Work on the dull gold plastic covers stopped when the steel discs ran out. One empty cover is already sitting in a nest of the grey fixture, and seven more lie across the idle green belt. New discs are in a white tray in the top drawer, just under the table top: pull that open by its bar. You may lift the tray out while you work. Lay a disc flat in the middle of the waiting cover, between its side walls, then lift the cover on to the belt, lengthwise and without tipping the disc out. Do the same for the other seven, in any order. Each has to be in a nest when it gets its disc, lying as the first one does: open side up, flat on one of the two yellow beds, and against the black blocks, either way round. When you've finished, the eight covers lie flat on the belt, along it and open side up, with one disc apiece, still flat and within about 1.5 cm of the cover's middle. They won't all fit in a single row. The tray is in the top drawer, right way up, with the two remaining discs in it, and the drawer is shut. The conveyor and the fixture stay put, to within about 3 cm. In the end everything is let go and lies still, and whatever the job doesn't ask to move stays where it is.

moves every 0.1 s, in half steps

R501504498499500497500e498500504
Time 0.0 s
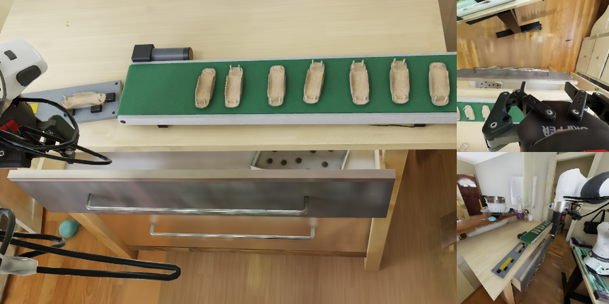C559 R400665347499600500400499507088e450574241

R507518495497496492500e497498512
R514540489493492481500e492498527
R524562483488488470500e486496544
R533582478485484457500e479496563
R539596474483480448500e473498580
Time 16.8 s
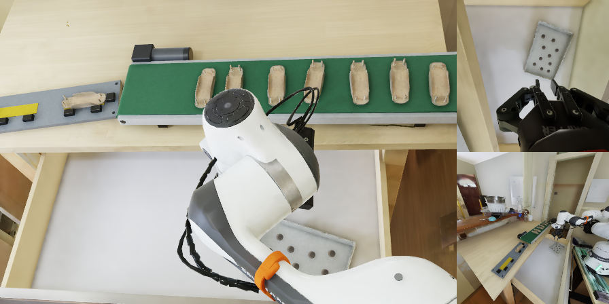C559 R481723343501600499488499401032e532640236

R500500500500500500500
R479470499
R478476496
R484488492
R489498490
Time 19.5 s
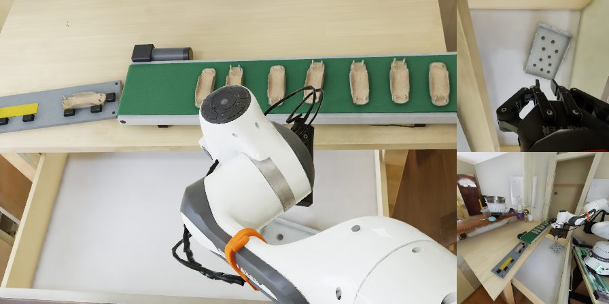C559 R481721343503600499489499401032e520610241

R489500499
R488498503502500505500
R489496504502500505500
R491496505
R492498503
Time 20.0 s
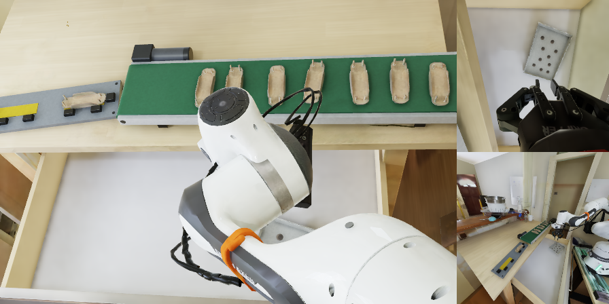C559 R480721342503600499489499401032e519608241

R492498503
R494498504
R496498503
hold
hold
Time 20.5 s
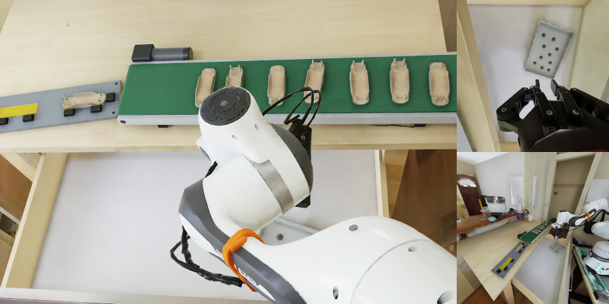C559 R479721343501600500489500401032e520609241

hold
R504502497
R504502497
R504502497
R504502497
R504502497
hold
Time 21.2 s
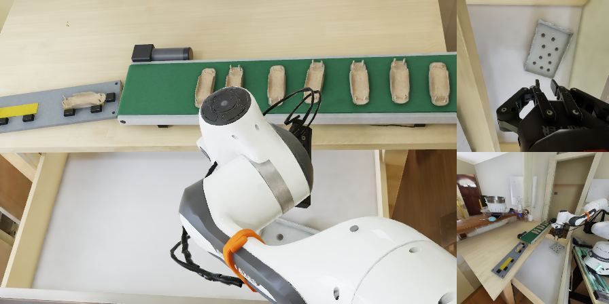C559 R479721343501600499489499401032e520610241

hold
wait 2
R499504502502514501495
R498508504502528501495
R493520505502564501500
R487530509503596499500
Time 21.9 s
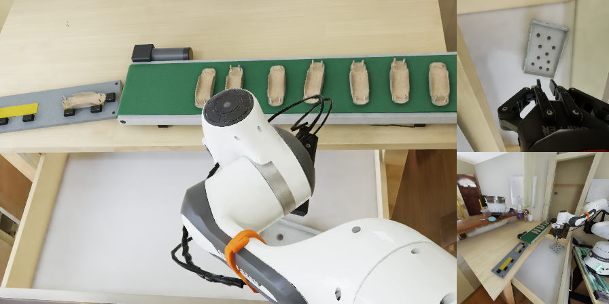C559 R479722342500600498472498404027e520610241

R480540515503618499500
R481544517504628495500
R484546519503634493500
R488544521502636492500
R490546520502636492500
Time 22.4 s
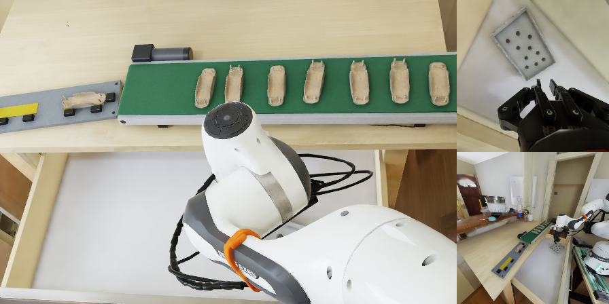C559 R474730342497600498416496446027e520608248

R494548522503636490500
R499564521503634490500
R499576521503630490500
R502592519504598491500
R505602518503568493500
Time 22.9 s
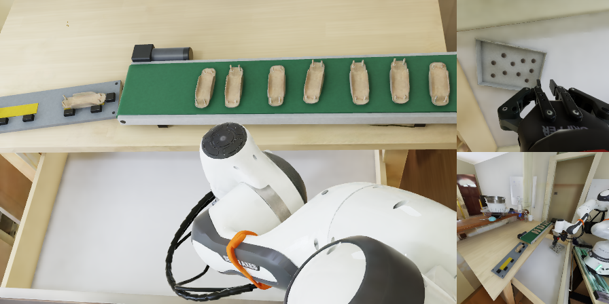C559 R471743343498600498403498523027e518606261

R507586517504538495500
R505566518505522498500
R499536521504514500500
R495518520506510501500
R495506520506508501500
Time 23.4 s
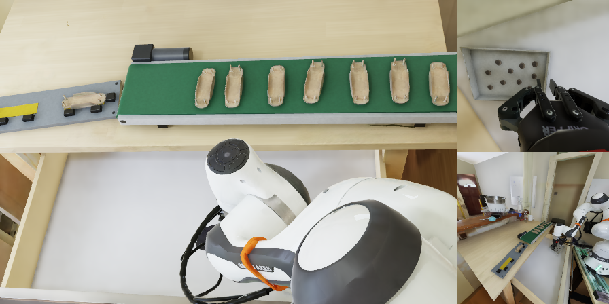C559 R473755342500600498407501537027e520612270

R496502518506506501500
R494514517504506500500
R494526517504506500500
R493536514504504502500
R492540512
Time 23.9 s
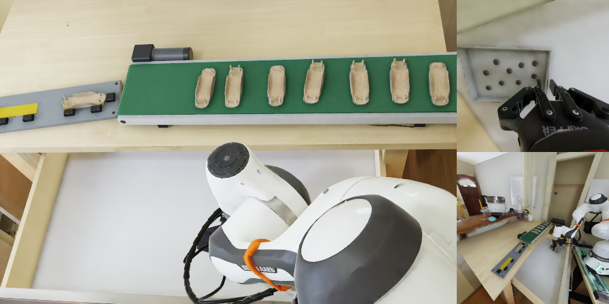C559 R473757343501600499407502537027e520614272

R492530512504504502500
R492518512504504502500
R494508513504504502500
R496502513
R497502512
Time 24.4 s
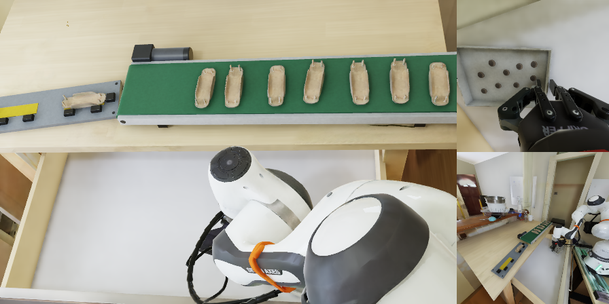C559 R473761343500600499407501538027e522617273

R496500509
R497502507
R497500505
hold
hold
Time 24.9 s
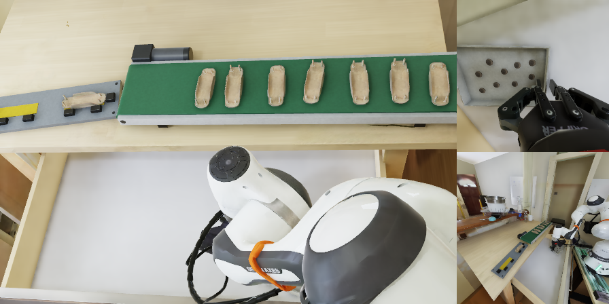C559 R472761345500600500408500539027e522617274

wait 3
R498502499
hold
R498504499500500500474
R498502499500500500474
R498502499500500500476
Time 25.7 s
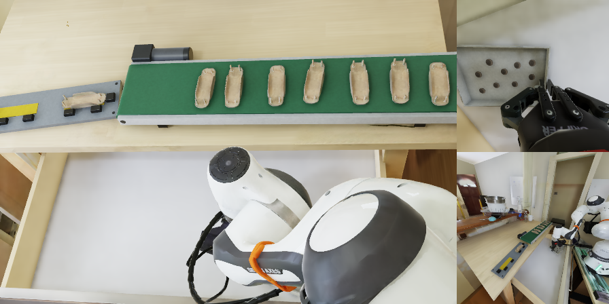C559 R472761345500600500408500539014e522617274

R497500501500500500486
hold
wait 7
R496488500
R491474500
R454470503500496500497
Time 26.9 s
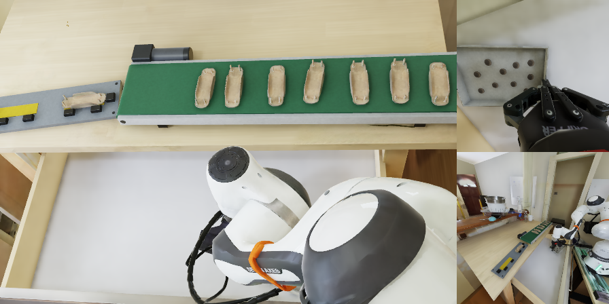C559 R471761345500600501408500539004e521618275

R419468503498494499497
R386474501496492498497
R372480499495490497497
R368486499495488497497
R371490500495488496497
